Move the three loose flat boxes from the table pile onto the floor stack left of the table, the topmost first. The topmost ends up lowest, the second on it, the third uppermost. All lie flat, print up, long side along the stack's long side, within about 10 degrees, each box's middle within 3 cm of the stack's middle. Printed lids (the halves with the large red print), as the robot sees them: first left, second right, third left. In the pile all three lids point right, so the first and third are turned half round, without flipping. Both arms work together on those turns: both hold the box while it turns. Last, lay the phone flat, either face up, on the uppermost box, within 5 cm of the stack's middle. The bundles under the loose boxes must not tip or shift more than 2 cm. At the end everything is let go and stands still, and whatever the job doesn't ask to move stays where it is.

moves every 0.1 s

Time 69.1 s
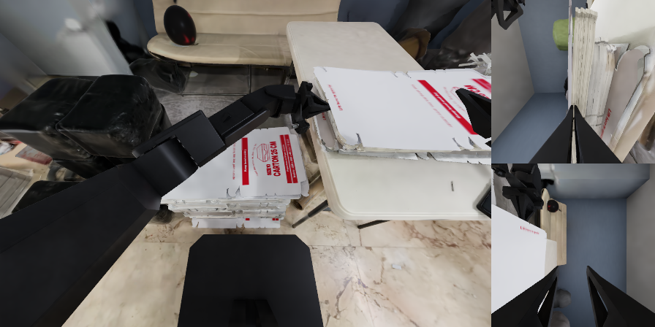C560 R589537309458500591500400500043e640485224 L561579341600507496493600499002e450572298

R497503500 L499496500
R490508499 L500487502
R483512499 L501479503
R475516500 L501467512
R471517500 L500459520
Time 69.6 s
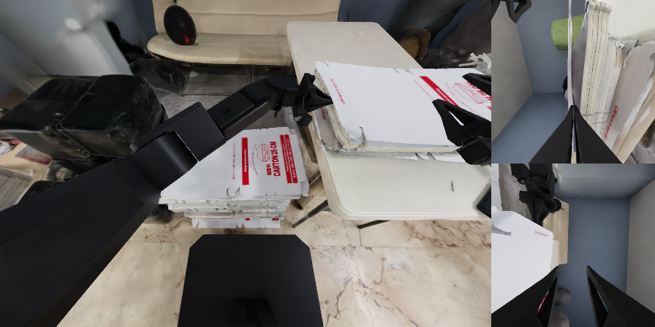C560 R583543309459502591497400501043e643494226 L561573344599510496490600499002e451567300

R469517500500498503500 L498453530501500497499
R470517499500498503500 L500452533
R472513503502501502500 L502460528499501498499
R473513508501503503500 L501466523e510468514
R476505521502507506500 L501480516e506479509
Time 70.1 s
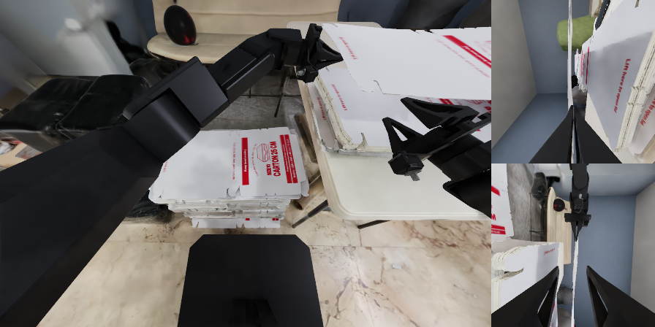C560 R571555312464505593498400505043e646518232 L560552357600506494494600501002e454553307

R482497533503513507500 L500492509
R484489542504513508500 L502501501
R488490546502512507500 L503502499
R495490543503508504500 L503502498
R496491537503503503500e487528521 L503502497
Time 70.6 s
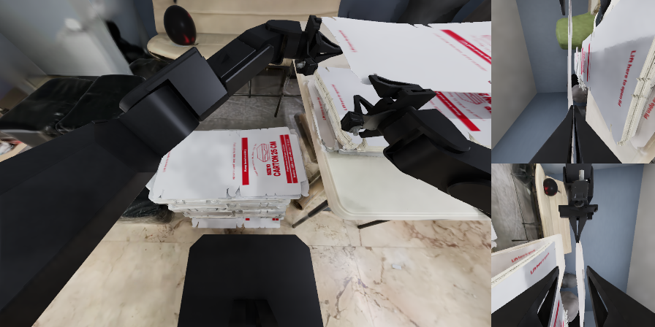C560 R563554330480501598507400503043e641546245 L559551359600507495493600501002e454550309

R501496524e492517511 L504502497
R503494516502502501500 L504502497
R501495508 L503501498
R502495506 Le500496501
R501496504 Le499496501
